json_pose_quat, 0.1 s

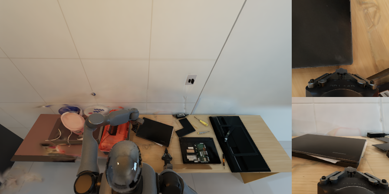R 351 -293 16, 95 -7 -30, -8 -100 -1, 0. L 511 -1 22, -7 -2 -100, -91 41 6, 0. Camera -126 -61 1269, 67 -3 -74, -2 -100 3
{"right": {"position": [0.351, -0.293, 0.016], "rotation": [0.019, 0.804, -0.035, 0.593], "gripper": 0.000}, "left": {"position": [0.511, -0.001, 0.022], "rotation": [0.035, 0.541, -0.840, -0.011], "gripper": 0.000}}

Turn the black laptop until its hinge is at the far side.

{"right": {"position": [0.358, -0.296, 0.017], "rotation": [0.026, 0.801, -0.035, 0.597]}, "left": {"position": [0.501, -0.004, 0.021], "rotation": [0.035, 0.539, -0.841, -0.010]}}
